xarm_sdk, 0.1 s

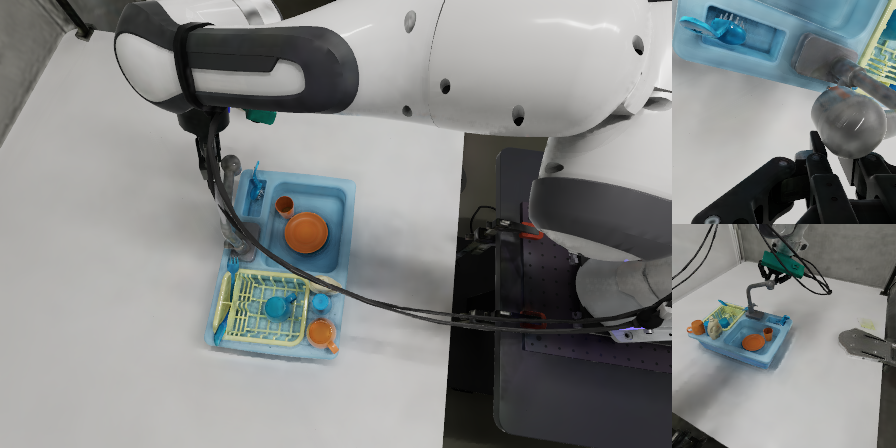R 769 -64 260, 7 41 -91, -38 85 36, 18. Camera 513 174 829, 5 -31 -95, -99 -15 0
arm.set_servo_cartesian([769.0, -63.7, 259.7, 158.6, 12.4, -161.0])
arm.set_gripper_position(171)

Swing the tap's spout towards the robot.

arm.set_servo_cartesian([711.5, -57.0, 265.6, 158.0, 12.4, -160.6])
arm.set_gripper_position(173)
